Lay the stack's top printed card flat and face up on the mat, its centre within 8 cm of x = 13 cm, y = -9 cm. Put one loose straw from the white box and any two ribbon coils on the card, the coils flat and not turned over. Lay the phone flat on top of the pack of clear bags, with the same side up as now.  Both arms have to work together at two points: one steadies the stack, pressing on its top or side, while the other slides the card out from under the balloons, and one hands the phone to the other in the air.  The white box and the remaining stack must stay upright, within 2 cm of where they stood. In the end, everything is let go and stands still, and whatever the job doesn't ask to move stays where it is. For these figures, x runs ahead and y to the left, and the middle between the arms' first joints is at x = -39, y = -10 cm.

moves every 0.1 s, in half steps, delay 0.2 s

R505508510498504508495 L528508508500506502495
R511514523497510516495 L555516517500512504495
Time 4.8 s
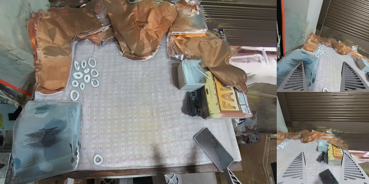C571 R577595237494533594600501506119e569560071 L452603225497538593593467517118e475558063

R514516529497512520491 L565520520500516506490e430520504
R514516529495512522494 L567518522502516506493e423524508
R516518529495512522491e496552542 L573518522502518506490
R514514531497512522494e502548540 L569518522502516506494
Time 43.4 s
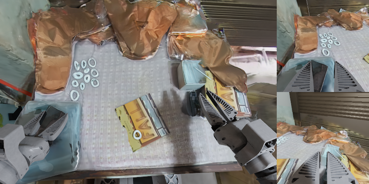C571 R567614292477537590596494527019e599597132 L435634274504568573600500495066e422586134

R520510535497516510500 L557500557502474496500
R514512539498510506500 L557502555502476496500
R508514540 L555506555500476496500
R502514542 L555508555500476498500
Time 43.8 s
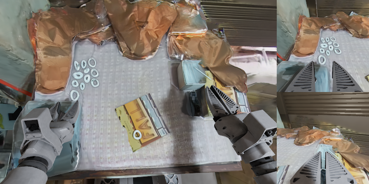C571 R572616298485538591599500516012e593599137 L445635284490568573599500514058e441595147

R494512544 L557508557502476498500e573498558
R494508544 L553508551502478496494e561492551
R496504538 L540508542502480496494
R496502530 L536506536502484498500
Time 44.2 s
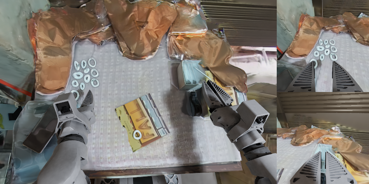C571 R572620305485539591599501516012e591600142 L453637293479568570596500530056e455597157

R497498520 L525504523500492498500
R497498516 L519502519500494498500
R495498518 L513502519500492500500
R497500518 L519502517500494500500
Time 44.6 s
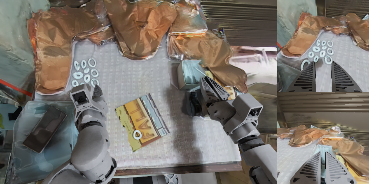C571 R572622309485538591599501516012e590600146 L459638299473568568592498539052e463595164

R497498514 L517500515502496500500
R497498512 L513502513502496500500
R497496512 L509502511500496498500
R497496512 L509500511500496498500
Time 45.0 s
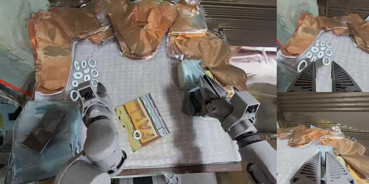C571 R571623311485538591599501516012e590599148 L461639301469568567590499543052e467594167

R495496510 L507500512e522494509
R495496510 L507502510500496500500e522494509
R498496508 L514502509
R500494506 L506500506
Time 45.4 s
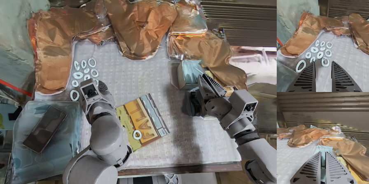C571 R571624313485538591599501516012e590599149 L462640303468568566589499545052e470593168

R498494506
R498494504
R498494504
R500496504
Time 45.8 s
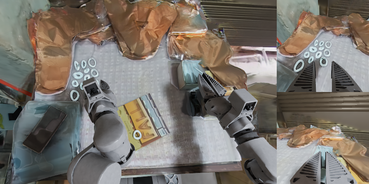C571 R571624313485538591599501516012e589599150 L463640304467568566589498546052e471592169

R500496504
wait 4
R495510518500502500500 L496508508
R492522538500504500500 L491518518
R493522550502508500500 L487524523
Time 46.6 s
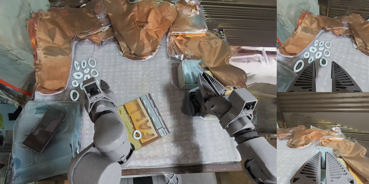C571 R570624315485538591599500516012e588599152 L463640304468568566589498546052e470592170

R495520552502510500500 L483522523
R496520530 L483522523
R501520512 L483522523
R504520502 L485524521
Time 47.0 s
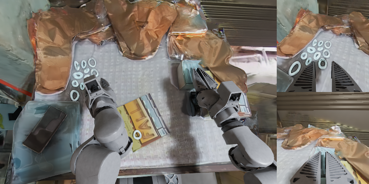C571 R568629322489537592599500512012e584599157 L462645308468568566589498546052e469591173

R502516500 L485524519
R502512500 L487520513
R502512500 L490516507
R500508498500500500488 L492508504500498500468
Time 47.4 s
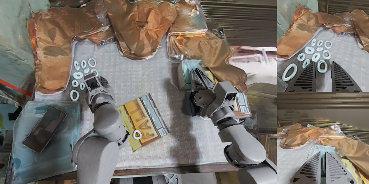C571 R569632323490537592599500511012e583599158 L460649312468568566589498546052e467590176

R498506498498500500488 L492502502500498500468
R500504498 L494500500500500500486
R500504498 L496502498500500500491
R500504498 L496502498500500500491
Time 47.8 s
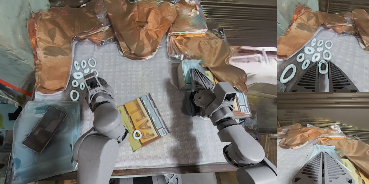C571 R569633324490537592599500511002e583599158 L459651313467568566589498546030e466589176

R500504498 L498504498500500500491
R500494498 L498492500
R500484498 L498480500
R502452500 L500450498
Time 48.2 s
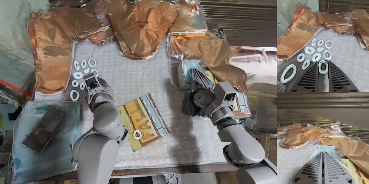C571 R568633323489538592599500511002e583599158 L459650313467568566589498546030e466589176

R506424500 L502426498
R506444502 L506446502
R504478502 L506480504
R504496500 L504498500
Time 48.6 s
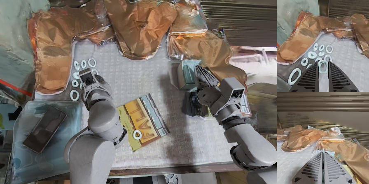C571 R568623323489538592599500511002e584599159 L458640313467568566589498546030e467589177

R504496502
R504498502
R504498502
R504500500
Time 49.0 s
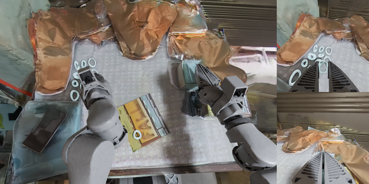C571 R568622323489538592599500511002e584599159 L458640313467568566589498546030e467589177

R504500500
hold
hold
hold
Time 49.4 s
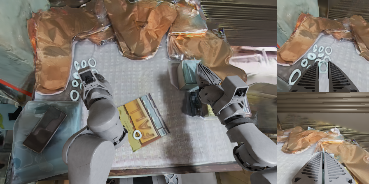C571 R568622323490537592599500511002e584599158 L459640313467568566589498546030e467589176

hold
R477500483500492500499 L515500487500512500490
R454502465500486500499 L532502472500522500490
R441508453500484500499 L534508460500528502490
R437512450500482500499 L534512456498528502490
R439512449500482500499 L532512456498528502490
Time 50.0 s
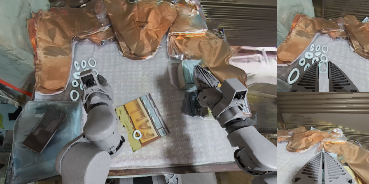C571 R562622318484537591598500517002e586599155 L464639309476567570594497534030e464592172

R441512449500484500499 L534510458500530502490
R441518447500484500499 L532510458500530502490
R445520447500482500499 L530510456498528502490
R449524445500482500499 L532510458498528502490
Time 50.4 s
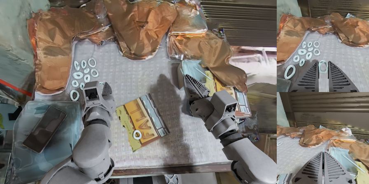C571 R551625309474537589596500528002e589600148 L472639301491567574599498514030e455595164

R451524445500482500499 L534510458500530502490e429494472
R451526443500484500499 L532510458500530502490e425488476
R451526445500484500499 L524508459500528504490
R451528443500484498499 L530506460500528502490
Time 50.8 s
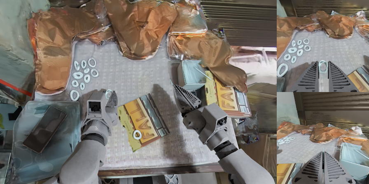C571 R543629300465537586593500538002e591600142 L479640294505567574600497496030e445595158

R455526445502484498499 L534510458498528502490
R453526445502482500499 L532510458498528502490
R455530445500484498499 L534508458500530502490e428464492
R457532444500484498499 L530510462500530502490e426458496
